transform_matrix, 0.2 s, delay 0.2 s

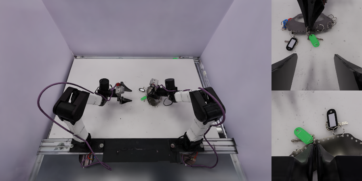R 346 -93 42, 32 83 -45, 94 -35 1, 2. L 310 43 95, 5 -99 -15, -99 -3 -15, 69. Camera -110 11 854, 52 -1 -86, -1 -100 0
right matrix: 0.152 0.937 0.316 0.346 0.428 -0.350 0.833 -0.093 0.891 0.009 -0.454 0.042; gripper: 0.002
left matrix: -0.141 -0.989 0.051 0.310 -0.158 -0.029 -0.987 0.043 0.977 -0.147 -0.152 0.095; gripper: 0.069

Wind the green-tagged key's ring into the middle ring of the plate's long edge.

right matrix: 0.183 0.934 0.307 0.343 0.445 -0.357 0.821 -0.094 0.877 -0.014 -0.481 0.031; gripper: 0.000
left matrix: -0.139 -0.989 0.051 0.310 -0.159 -0.029 -0.987 0.043 0.977 -0.145 -0.153 0.095; gripper: 0.070
